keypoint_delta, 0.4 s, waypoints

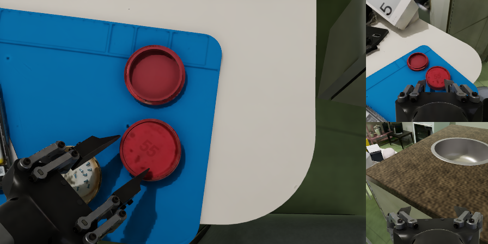R 632 479 117, -30 59 75, 93 0 38, 90. L -55 685 58, 53 71 47, 67 -1 -74, 39. Camera 715, -1 99 13, 100 1 0

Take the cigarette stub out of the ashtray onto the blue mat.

L471488458418524553435523490
